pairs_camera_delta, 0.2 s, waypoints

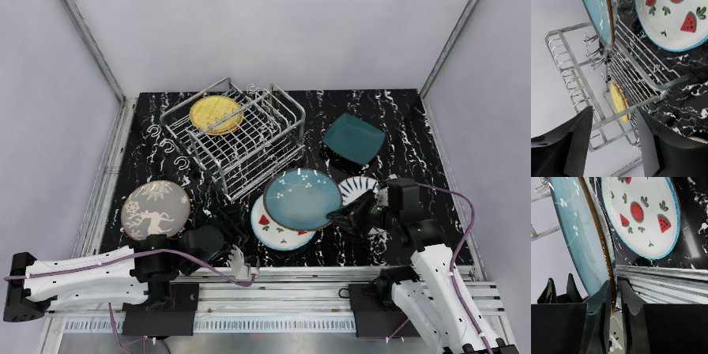R 177 101 854, -61 -11 79, 45 76 46, 6. L -75 94 822, 62 -31 72, -32 74 59, 44. Camera 963, -1 -50 -86

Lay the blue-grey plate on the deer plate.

R: position x=+0 y=-30 z=-5 rotation rx=+7.8 ry=+0.5 rz=+1.7 grip=-6 | L: position x=+38 y=-5 z=-11 rotation rx=+2.2 ry=+10.5 rz=+10.1 grip=+1
